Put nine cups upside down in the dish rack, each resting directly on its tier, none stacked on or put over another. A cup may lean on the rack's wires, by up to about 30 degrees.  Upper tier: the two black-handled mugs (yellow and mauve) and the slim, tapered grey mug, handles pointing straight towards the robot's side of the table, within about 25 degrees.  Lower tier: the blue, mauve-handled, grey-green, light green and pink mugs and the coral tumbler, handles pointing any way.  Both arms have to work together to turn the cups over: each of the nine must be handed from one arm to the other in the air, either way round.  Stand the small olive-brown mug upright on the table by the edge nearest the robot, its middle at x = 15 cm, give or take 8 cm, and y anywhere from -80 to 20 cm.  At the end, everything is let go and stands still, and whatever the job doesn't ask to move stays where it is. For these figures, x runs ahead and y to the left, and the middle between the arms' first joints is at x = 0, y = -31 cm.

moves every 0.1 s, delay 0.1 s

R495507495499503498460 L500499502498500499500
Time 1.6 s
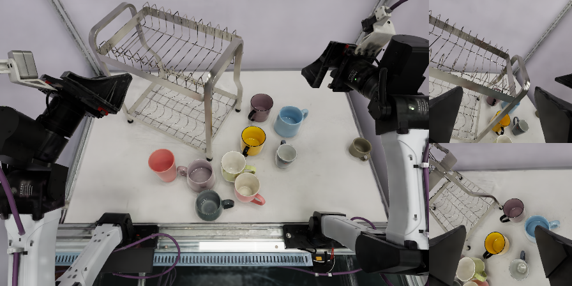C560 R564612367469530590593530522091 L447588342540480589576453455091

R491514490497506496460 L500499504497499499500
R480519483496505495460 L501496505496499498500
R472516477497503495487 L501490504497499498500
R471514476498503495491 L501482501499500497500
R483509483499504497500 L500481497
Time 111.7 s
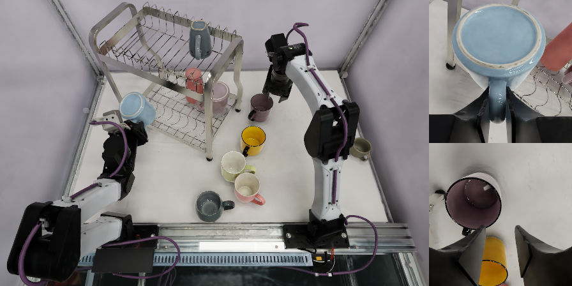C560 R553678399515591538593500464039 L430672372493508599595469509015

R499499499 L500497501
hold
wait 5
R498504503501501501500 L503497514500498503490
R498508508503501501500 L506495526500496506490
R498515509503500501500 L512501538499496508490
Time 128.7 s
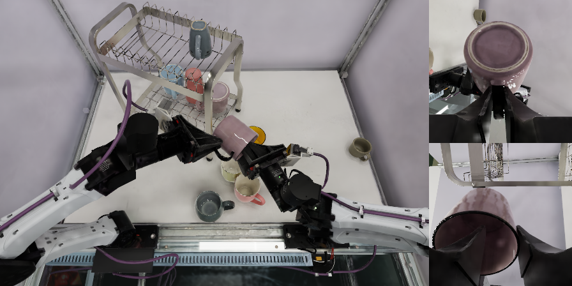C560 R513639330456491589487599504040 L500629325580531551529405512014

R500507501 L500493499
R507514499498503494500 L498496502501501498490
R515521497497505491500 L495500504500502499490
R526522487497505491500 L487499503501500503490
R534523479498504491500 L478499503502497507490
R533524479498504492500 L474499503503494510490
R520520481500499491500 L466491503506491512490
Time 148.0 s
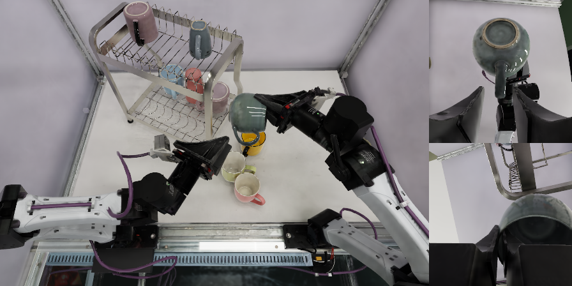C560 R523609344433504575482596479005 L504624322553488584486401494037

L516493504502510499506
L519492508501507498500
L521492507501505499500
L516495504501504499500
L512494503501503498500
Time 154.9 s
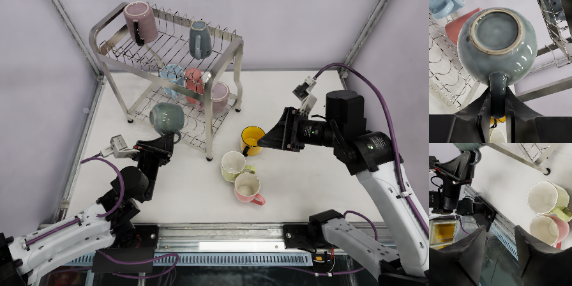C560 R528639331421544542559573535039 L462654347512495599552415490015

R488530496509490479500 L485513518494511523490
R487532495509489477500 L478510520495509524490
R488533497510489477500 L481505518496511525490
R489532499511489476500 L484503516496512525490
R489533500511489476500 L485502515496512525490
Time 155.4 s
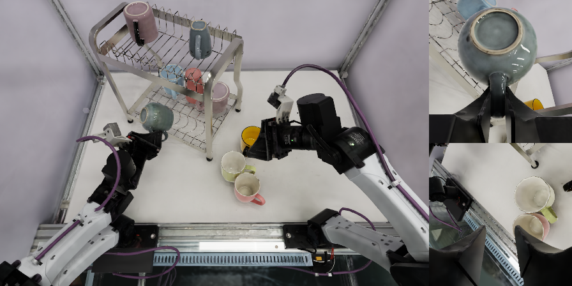C560 R521648328427558536567553553039 L449663356513510599572431498015

R488532500511489476500 L483501515497512525490
R488532500511489476500 L481499515497511525490
R487532501511488476500 L479497516498510525490
R493523502508492482500 L489491512500509519490
R494522503507493483500 L490490511501509518490
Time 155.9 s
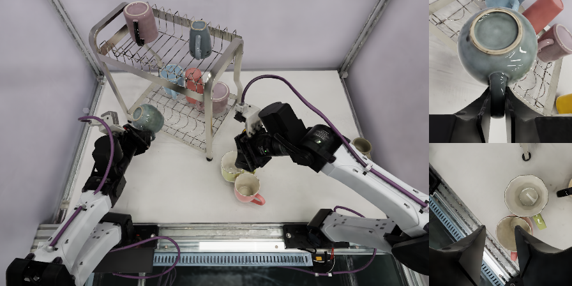C560 R514659326438572531566526571039 L438671361513526596588453501015

R495519503507494484500 L490489511501509517490
R492519501506493485500 L487488512501507516490
R493520500505493486500 L486488513502505515490
R496518502504495487500 L490487511502505513490
R497514502503496489500 L493486510503505511490
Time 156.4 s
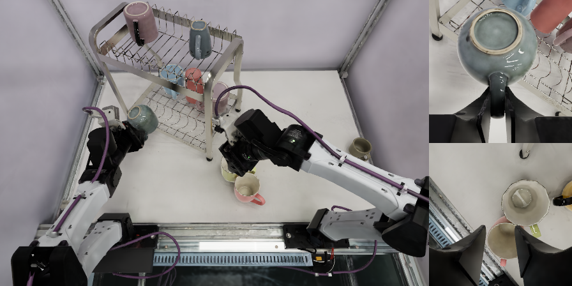C560 R509666327447579530561510579039 L432674364513534593595468498015

R497511502503496491500 L494484510503505509490
R498511500502497492500 L494483510503504508490
R499511499501497492500 L495483510503504508490
R498510499501497492500 L495484510503504507490
R499510499501498493500 L496484509504504506490
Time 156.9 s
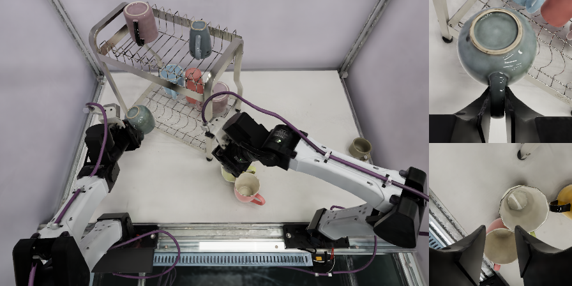C560 R507668328452582531556502583039 L429676365512538592597477497015

R501508498500499494500 L498483508504503505490
R504507498499500495500 L500482508504503503490
R504505498499500496500 L502480508505503502490
R504505498499500497500 L502480508505503502490
R505505497499501497500 L502480507505502502490
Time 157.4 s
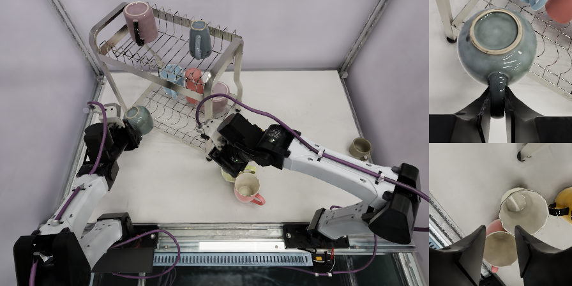C560 R505669328454583531554499584039 L428677365512539591598480496015

R504506497499501497500 L502480507505502502490
R504505497498501497500 L502482507505502501490
R503505497 L502488505503502501490
R502504498 L502495502
R501502499
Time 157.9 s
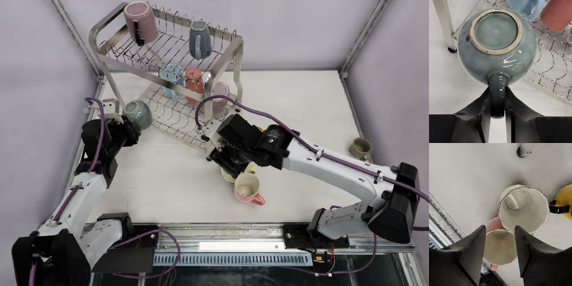C560 R506670328456585530554498584039 L428672367512536593598482494015

hold
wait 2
R495505503501501502500 L500497512503498502490
R490511505502501504500 L500493525505496505490
R489521505502501503500 L505494538505496507490
R490531504 L509493546506496509490
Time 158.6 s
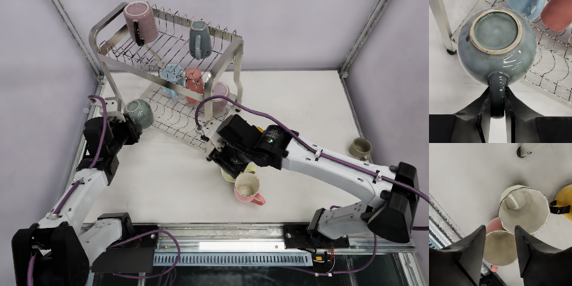C560 R506672328456584531555498584039 L429673370512537592598483493015

R492529503 L506490540508496508490
R492526504 L504494539507496508490
R492522504501500502500 L503498539506495508490
R493518504 L502498535506495508490
R495519503 L504502534504496509490
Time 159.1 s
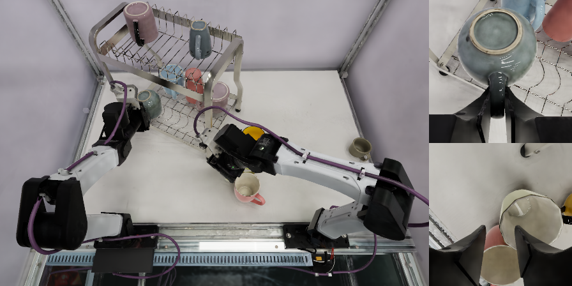C560 R504681328457585530555498584039 L434677384510539592599492492015

R496517502 L503502530502496509490
R497515501 L502501530502496509490
R497513501 L500499525502496507490
R497511501 L497503514502496505490
R497510501 L495506507502496503490
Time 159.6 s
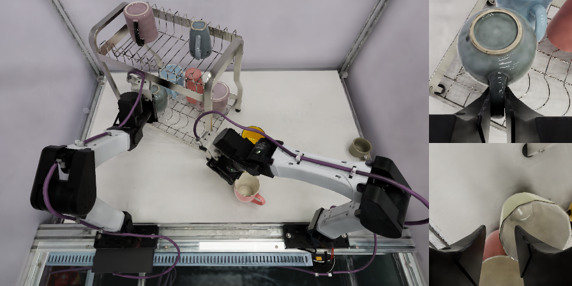C560 R504686329456585531555498584039 L438681395508541591600501491015

R498510501500500500500 L495507505503496502490
R498510500 L496507504503497502490
R499510500 L496507503503497502490
R499509500 L496507501502497501490
R499509500 L496509500502497501490
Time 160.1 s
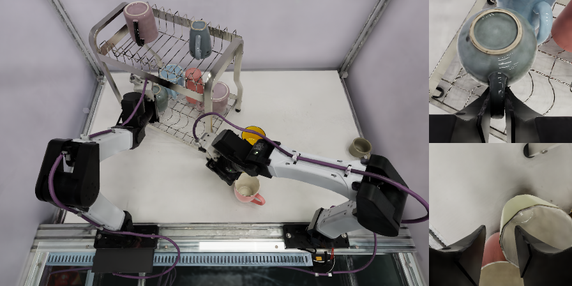C560 R504688329457585530555498584039 L438684397507541591600502491015

R500509500 L497511499501497501490
R500508500 L496510498501497501490
R500507499 L496508496501497501490
R500506500 L496506496501497501490
R500506499 L495505495501497501490
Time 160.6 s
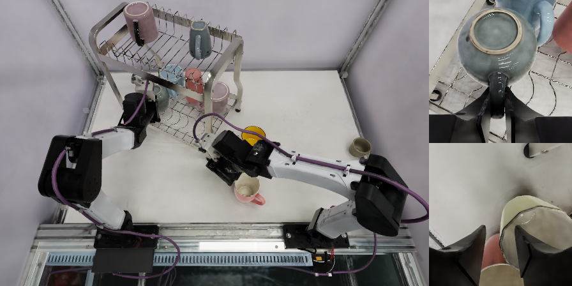C560 R503689329457585530555498584039 L439685398507541591600502491015

R500506499 L495506494500497501490
R500505499 L495507494500497501490
R499503500 L495507494500497501490
L497504496
L498500499
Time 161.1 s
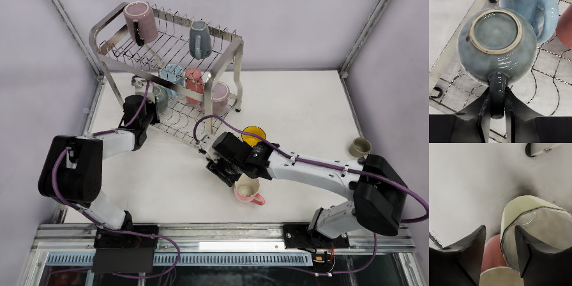C560 R503690329456585530554498584039 L438687397505540591600503493015

hold
hold
hold
hold
hold
R501500500499500500460 L500500500500500500524
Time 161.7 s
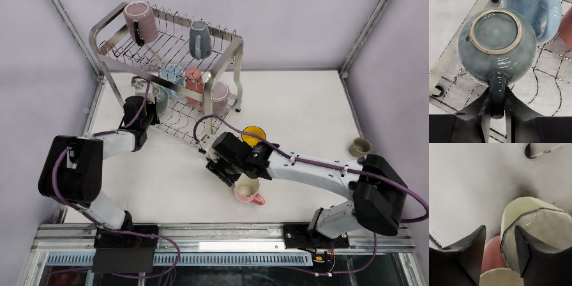C560 R503690329456584531555498584039 L437687397504540592600504494015

R501500500499500500460 L500500500500500500524
R501500500499500500474 L500500499499500500522
R501500499499500500495 L500507496496500500500
R501500499499500500495 L500510494495500501500
R501500499499500500495 L500510494495500501500
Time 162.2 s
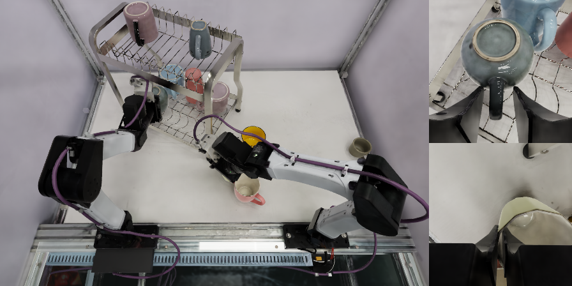C560 R503690329457584532555497583005 L438684398504536593600503494038

L500509494495500501500
R504501497498500498495 L499504484493500501500
R506502495497500497495 L498497474492500501500
R506488495497500497495 L500487465495500498500
R506474495497500496495 L502482458498500495500
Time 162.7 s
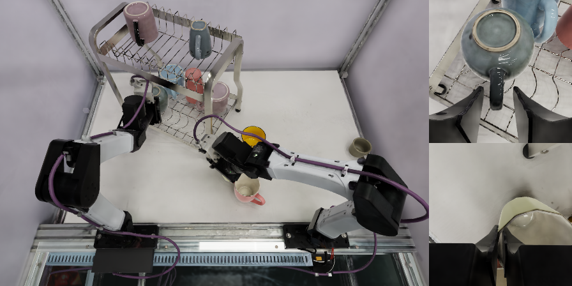C560 R503690329457584532555497583005 L437683394504540592600504494038

R501461498500500502495 L506491455497499491500
R492449506506500509495 L509498455495499489500
R490449509509501516495 L514502459494499487500
R493448509510502520495 L516503461493500485500
R496449509508504522495 L519501464493500484500
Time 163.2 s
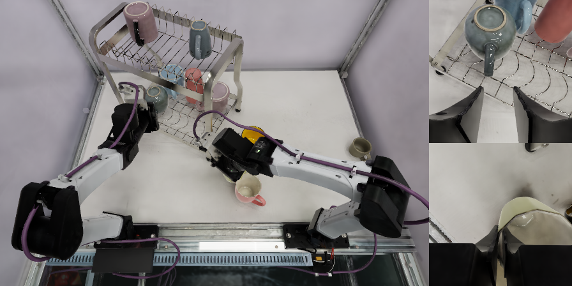C560 R505684327457585529555499584005 L440673379508536593600493494038

R499455510506505522495 L521501466493499483500
R501460511503507522495 L524500468493500482500
R500463511501508522495 L524501469493499481500
R499460511500509523495 L523501471492499481500
R498456511499509524495 L523500472493498480500
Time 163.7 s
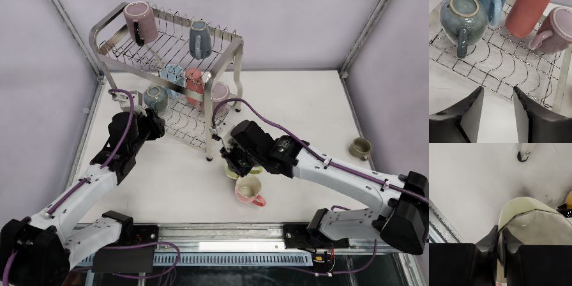C560 R508675329445577533562510578005 L449666368518534592596473491038

R498454511498510525495 L524499473493498480500
R498452511497510526495 L524498474493498480500
R498452509496510526495 L524497476493498481500
R498452508495510527495 L523497478493498481500
R498451508494511527495 L523496479493497481500
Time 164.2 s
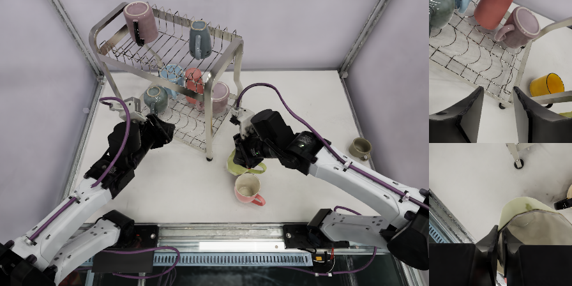C560 R512667332437569536570530565005 L460659357528530591586450490038

R499449508493511528495 L523493480494497480500
R500447508493512528495 L524490481495497480500
R500445508494512529495 L524488482495497480500
R500444507494511529495 L524487483496496480500
R500443507494511529495 L524486483496496480500
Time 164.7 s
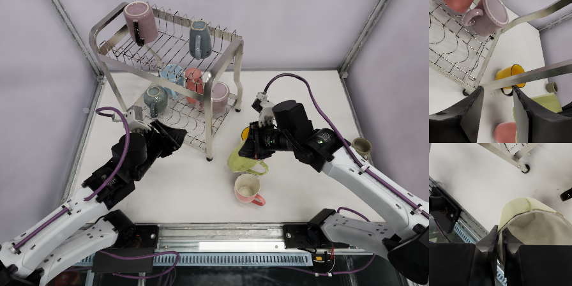C560 R516659335430560539571555543005 L471653348537525589571430490038

R501444507494511528495 L523483484497496479500
R502445506494511528495 L523480485497496478500
R502443506494511528495 L524477487498496477500
R503442505494511528495 L525474487499496477500
R503443505494511527495 L527472487499496476500
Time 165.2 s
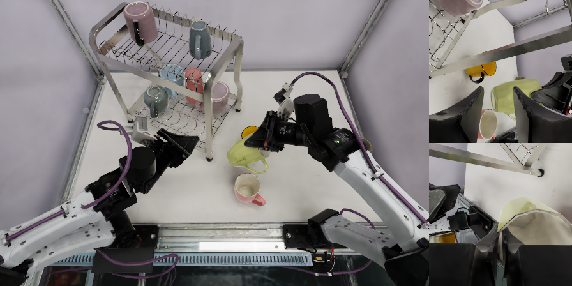C560 R520650338426550545562576517005 L482648338544519588552415492038

R504443504494511527495 L527472488499496476500
R505442504495511527495 L528471488499497476500
R506440504495512527495 L528468489499497476500
R506440504496512527495 L530467488499497475500
R507440503495512527495 L533467487499498475500
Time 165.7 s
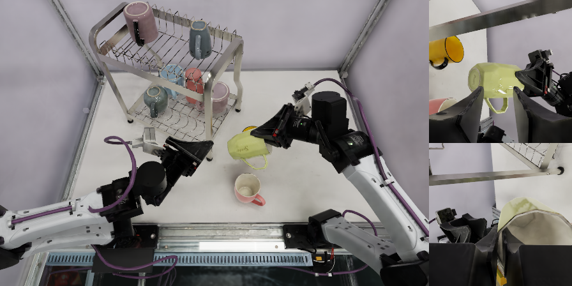C560 R524641340426542552544589491005 L493641330549509586530405493038

R507440503496511526495 L533470489499498476500
R507442502498510524495 L530473491499498479500
R505444501501508522495 L525474495499498481500
R504446499504506519495 L521477496499499484500
R503447499506504517495 L518481497499499486500
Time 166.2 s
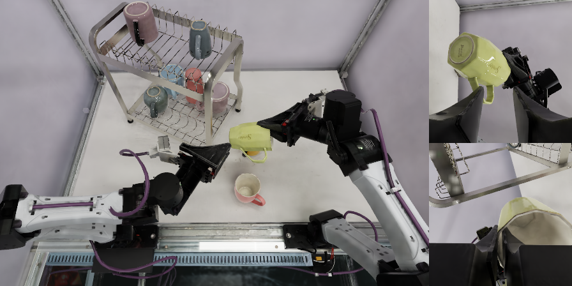C560 R528634343428537559522592469005 L505634324551500586509401494038

R503450498508503515495 L517486498499499489500
R502451498509502513495 L516489498499500492500
R501451497510501512495 L515491498499500494500
R501451496511501511495 L514492498500500494500
R501451496512501510495 L514493497500501495500
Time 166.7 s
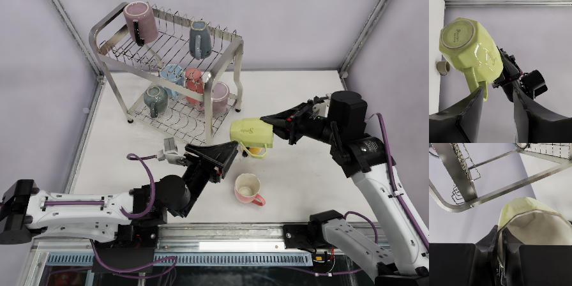C560 R529632344429535562511591461005 L509630323550495586498400495038

R501450495512501510495 L515496498500501496500
R501451496513501509495 L512496498500501497500
R501452496514500508495 L510496499
R501455496514500507495 L508497500
R501456496514499507495 L507498500
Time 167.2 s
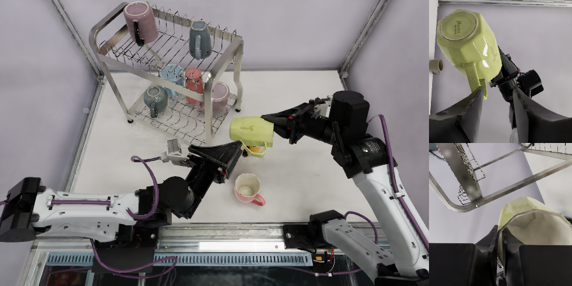C560 R530630344430534562507591458005 L511629322550493586494400495038

R500456496515499506495 L507499500
R500456495515499506495 L507500500
R499459495514498506495 L507501500
R499469496512498505495 L504501500
R499483499507499503495 L502500500
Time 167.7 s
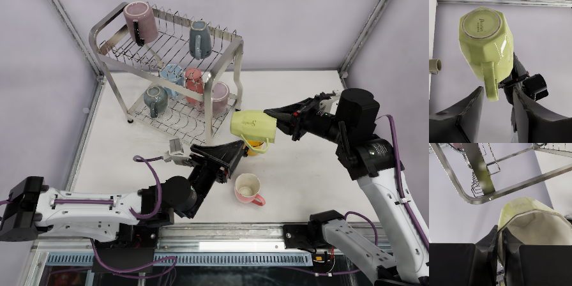C560 R530622343428525565503594466005 L513629323550493586494400495038

R499497503
R500503504
R500505504
R500506503
R500506503
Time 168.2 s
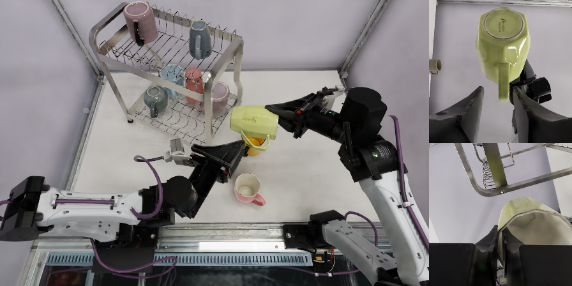C560 R530617342427520565501596472005 L513629323550493586493400495038

R500506503
R501505503
R501505502
R501504502
R500504501
R500504501
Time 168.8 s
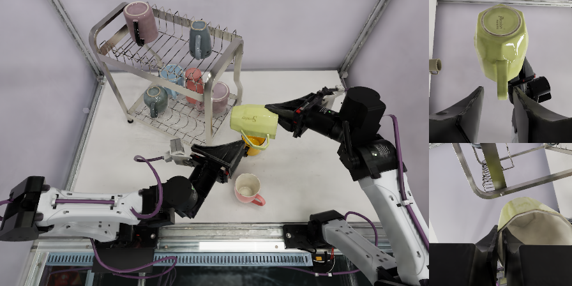C560 R530618343428520566501596471005 L513629323550493586493400495038

R500504500
R500503500
R500503500
R500503500
R500503500
R500502499
hold
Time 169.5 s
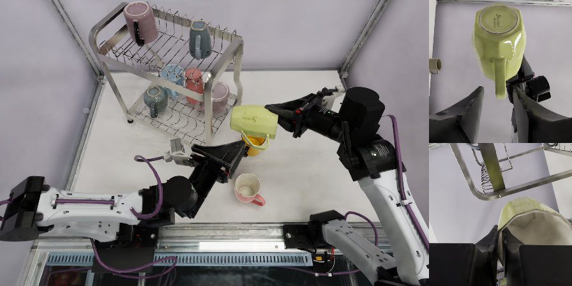C560 R530619343428521566501596471005 L513629322551493586493400495038

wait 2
L509499504498502500506
L516498508497503499506
L522499510496504500505
L520505510496504501500
L516508508497503503500
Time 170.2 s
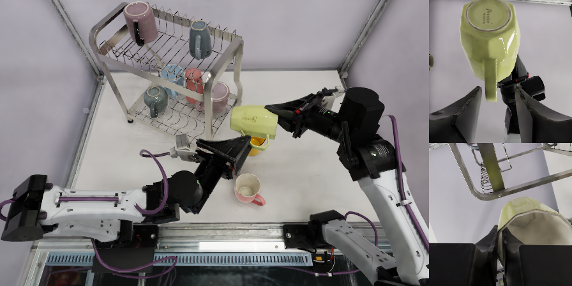C560 R530619343428521566501596470005 L517626324553492585490401498043

L513507507498502503500
L511506507
L510505508
L509506508
L508505509
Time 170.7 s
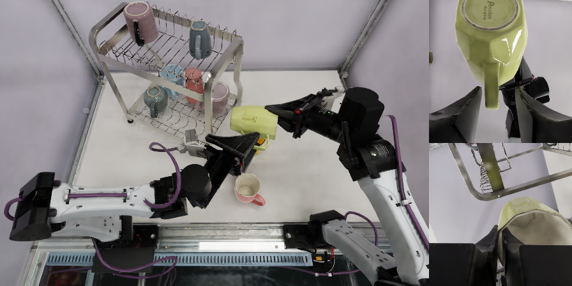C560 R530619343428522566501595470005 L522626326555494583490400499043

L507505508500498502500
L504505506
L502505505
L500503504
L499502504
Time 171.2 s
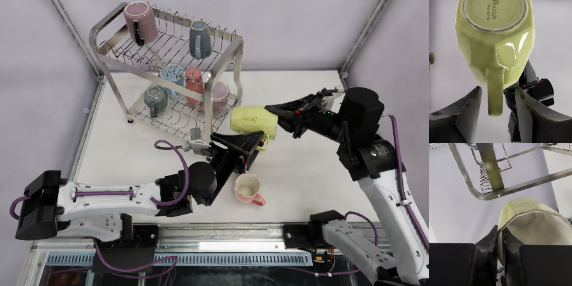C560 R530619343428522566501595470005 L524627327555495583492400500043

L499502504
L499502504
L499501504
L499501504
L498500503
L498499502
L499499501
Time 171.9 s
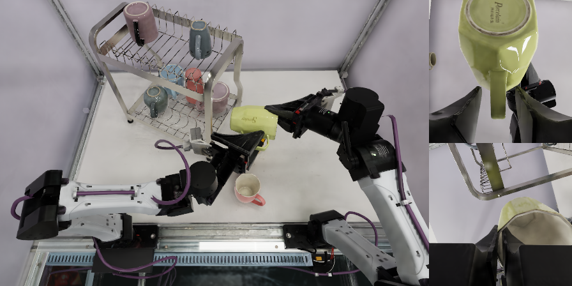C560 R530619343428522566501595470005 L525628328555496584492400500043

hold
L499499500500500500460
L500499500500500500460
L500500500500500500469
L500500500500500500488
L500500500500500500487
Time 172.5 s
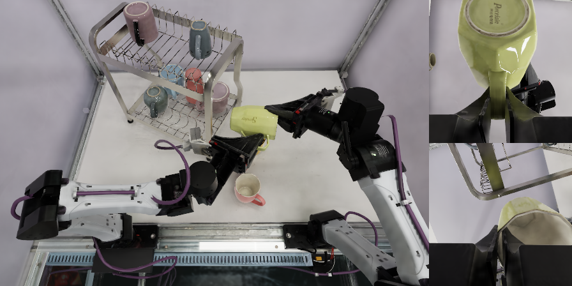C560 R530619343428522566501595470005 L524627328554495584492400500013

L500499500500500500487
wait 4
R500499500500500500535
R500499500500500500535
R500500500500500500530
R500506502 L499494500
R500507503 L499493499
R500507503 L499494499
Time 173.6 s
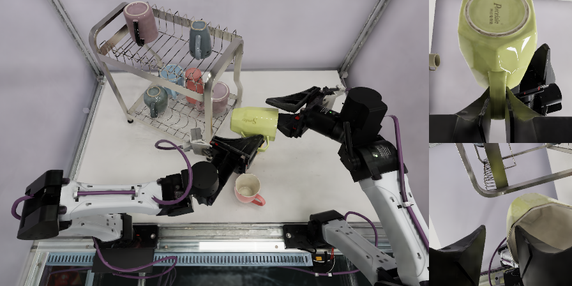C560 R530617342427519566500596472039 L525629328554497584495400500013

R500507503 L499494500
R504508495497496499500 L496493503
R507510486496492498500 L494493506
R519510483496491498500 L479493502504496500490
R528511481497492498500 L466494494507493502490
R529507481498493498500 L460494487508492503490
R525511478500492493500 L453496484510491504490
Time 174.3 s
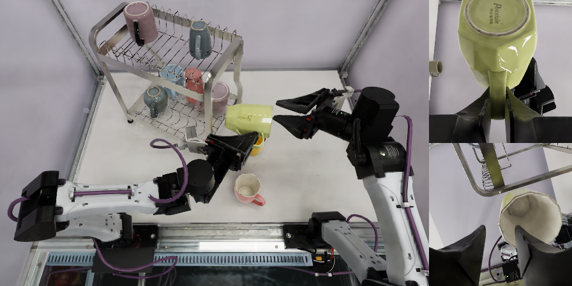C560 R538619342427521565500595470039 L520629330550496586497400497013

R520516476501490489500 L453498483511491505490
R519523477501490486500 L452504482511491507490
R515528480501491484500 L450508485511490509490
R509531485499491483500 L449509489512490510490
R503529486499491483500 L452510492511490510490
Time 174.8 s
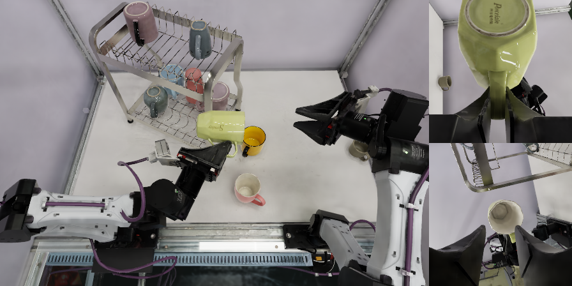C560 R548621337429528564515596475039 L503628323542487590504401484013

R498528485501490482500 L454513496511490512490
R496530485501491480500 L456516498512490515490
R495529488500492482500 L466517499510492514490
R492530487500492480500 L469520503510492517490
R490532488501492478500 L473522506510492519490
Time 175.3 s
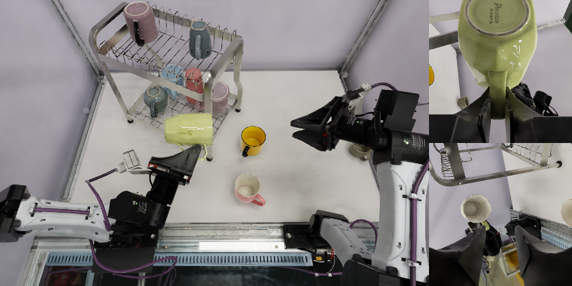C560 R547629334429540558535591480039 L484630323530480593517405475013

R487535486501491475500 L477528513509491523490
R486538485501491473500 L481531518508490526490
R488540486502492472500 L488533524507492529490
R489542487502492471500 L495537525505496532490
R490544489502493471500 L501542525503502535490
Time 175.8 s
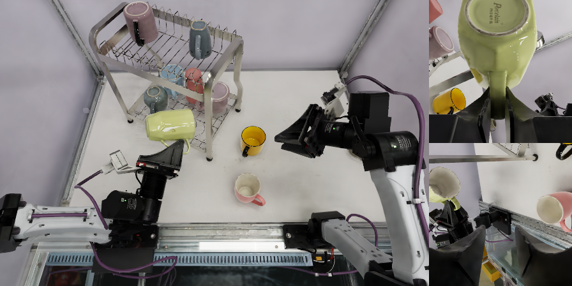C560 R539637329433556549560580492039 L472635331515479597539411474013

R490545490502493470500 L506547523501507537490
R490545491503493470500 L510551519499512538490
R489545493503493470500 L512554515496516537490
R489545493504493471500 L514554511495518536490
R489546494503493470500 L514553507494519534490
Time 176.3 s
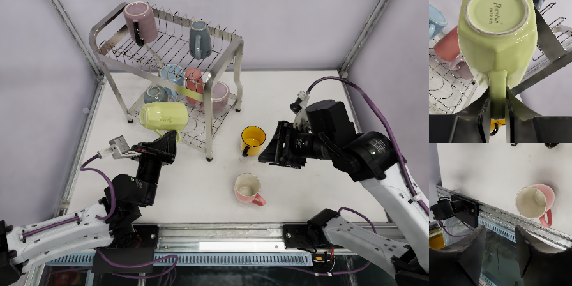C560 R530647321443571542581558510039 L466643343515482597567429476013

R488545493504493471500 L514554505493520532490
R487544492505492470500 L513554504492520531490
R489540491505493472500 L511551503493519528490
R491536492505493474500 L511546501493517525490
R495528495505496478500 L511540499494516521490
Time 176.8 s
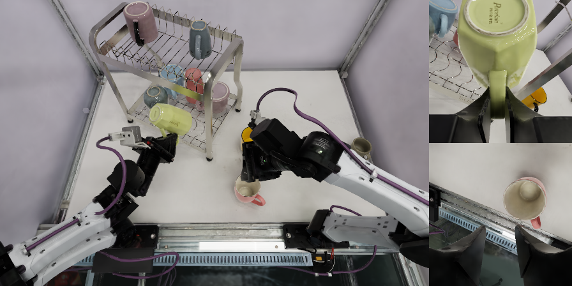C560 R519662316461585535591530528039 L465656349531497595584454471013

R498521497505497482500 L510535497495514517490
R500515498505498485500 L507527497497511512490
R502513498505498487500 L506521498498509509490
R504512498504499488500 L505518498499507507490
R505511498503499489500 L504516498499506506490
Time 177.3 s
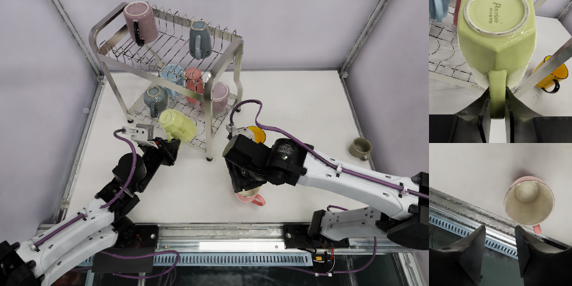C560 R514670313472589535592515536039 L466666350540510591588468465013

R505509499503500490500 L503515498499505505490
R505509499503499490500 L502513498499505504490
R505509498503499489500 L502513499499505504490
R506508498502499490500 L502512499499504503490
R508506500502499490500 L503510498500504502490
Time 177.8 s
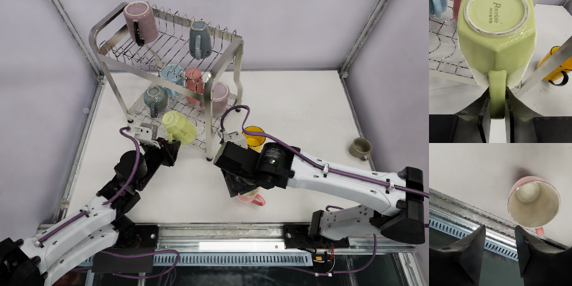C560 R512672312476590535592509539039 L465670351542515589589473462013

R512505501502500490500 L503506497500503501490
R513503501502500491500 L503504497
R514504500502500491500 L502503497
R514504500502500491500 L502503497
R513504500502500492500 L502502497
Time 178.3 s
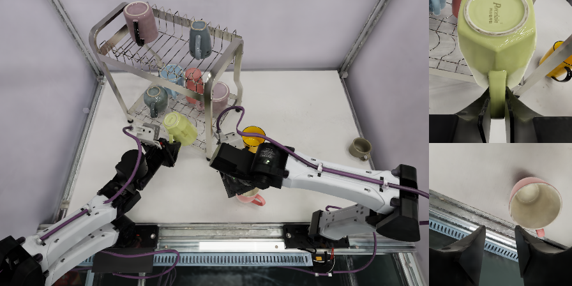C560 R511673312478591536592506540039 L466671350543517589589475461013

R509503500501500494500 L502501498
R506501500501500497500 L502497499502501498490
R502500500 L502494500503501498490
L502494501503501498490
L501495501
